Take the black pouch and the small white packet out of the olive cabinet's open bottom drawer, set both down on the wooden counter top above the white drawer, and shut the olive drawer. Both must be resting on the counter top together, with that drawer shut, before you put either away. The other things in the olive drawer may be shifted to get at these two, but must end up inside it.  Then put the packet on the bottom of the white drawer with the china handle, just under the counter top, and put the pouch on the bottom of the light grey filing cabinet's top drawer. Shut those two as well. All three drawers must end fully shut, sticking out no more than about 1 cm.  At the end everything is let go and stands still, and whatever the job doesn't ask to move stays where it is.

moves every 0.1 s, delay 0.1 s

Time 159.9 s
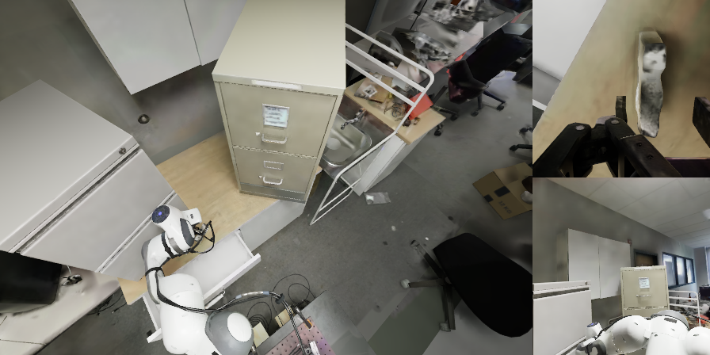C559 R416771336509599512408504538055e469672229

R500500497
R501501497
R501501498
hold
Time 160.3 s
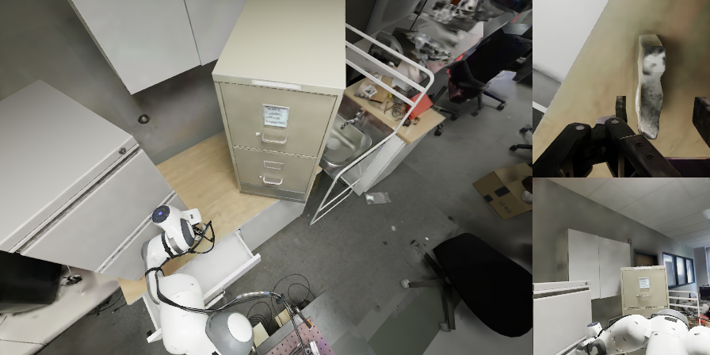C559 R416771335509599511408504538055e469672229

hold
hold
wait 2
R500512503
R501521504
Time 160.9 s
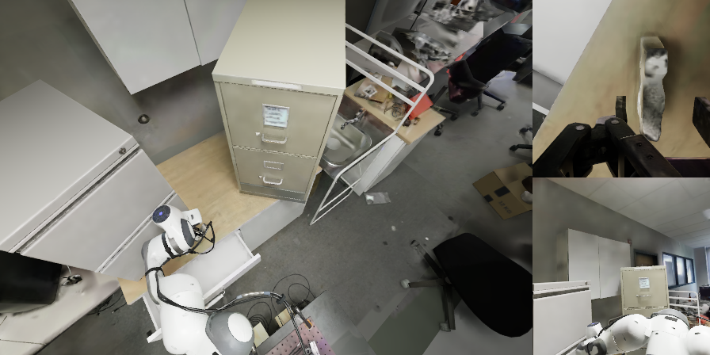C559 R416771335509599511408504538055e469672229

R502528506
R502530508
R501525509
R499522509
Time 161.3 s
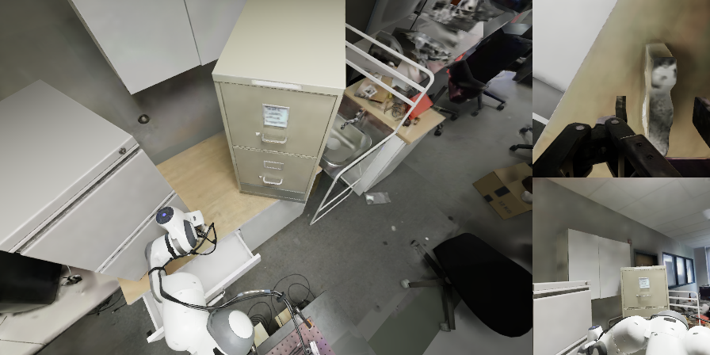C559 R417778334509599510408505539055e469673230

R498519509
R497517509
R496517509
R496517509
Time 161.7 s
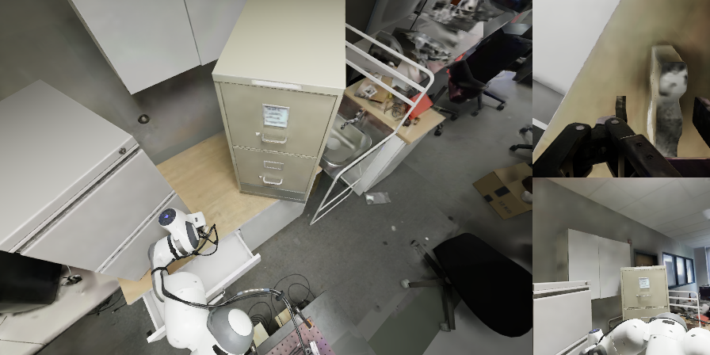C559 R418782335510599510408505539055e468675231

R496517509
R496516509
R495513509
R495511509
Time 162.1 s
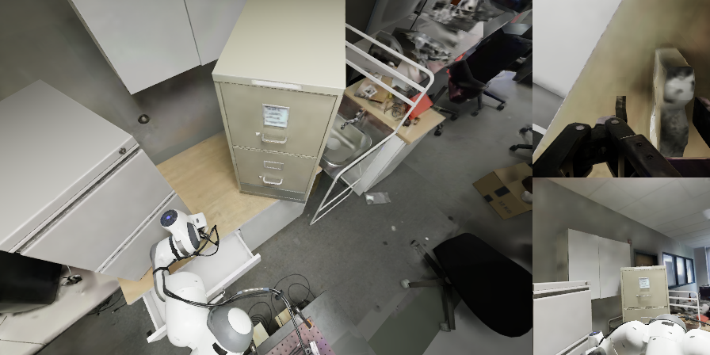C559 R419784335510599510408505539055e468676231

R494508509502499501460
R494507509501499501460
R494507509501499501460
R494507509501499501460
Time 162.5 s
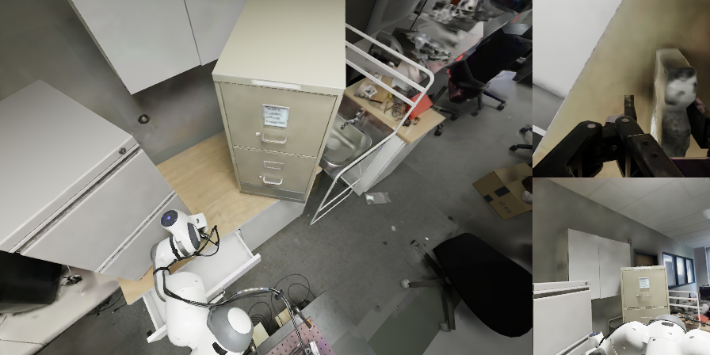C559 R418784335509599510408505539034e468677231

R495507508501499500467
R497505506501499500476
R499504504501499500485
R501504502501500499486
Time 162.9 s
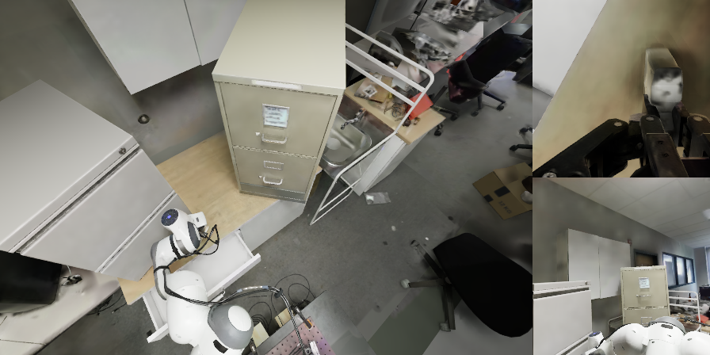C559 R417785337508599511408503538015e468679232

R502504500501500499486
R502504499500500499486
R502504498
R502504498
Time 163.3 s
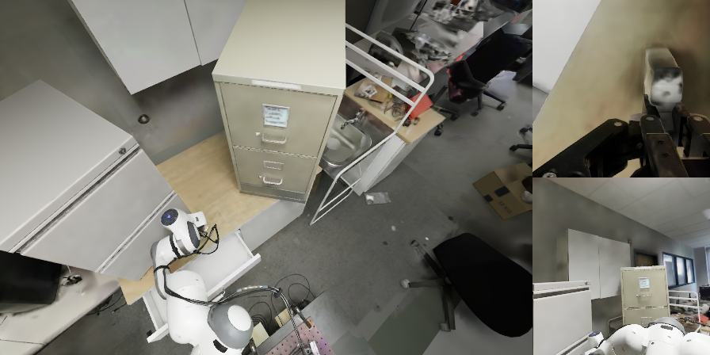C559 R416785338508599512407503538015e468679232

R503504498
R503504498
R503504497
R503504497
R503504497
R503504497
R503504497
R503504497
R503503497
R503503497
R503485497
R503466497
R507456491497500500490
R511449482494499501490
R519459467490496502490
R527472454488494503490
